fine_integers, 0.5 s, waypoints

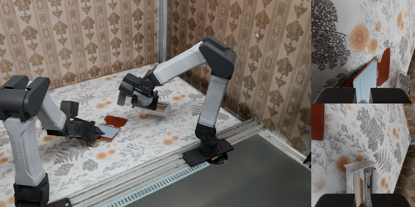R 264 -223 90, 67 -31 -67, 50 -49 72, 0. L 271 12 22, 47 -62 -63, 39 -50 78, 0. Camera -630 252 762, 74 -39 -55, -47 -88 0
26419,-22313,9044,21765,10500,6805,0,27060,1154,2186,21527,7323,3434,0

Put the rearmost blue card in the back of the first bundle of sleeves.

26316,-22341,9161,21787,10481,6865,1205,26698,1437,1491,21776,7422,3462,0
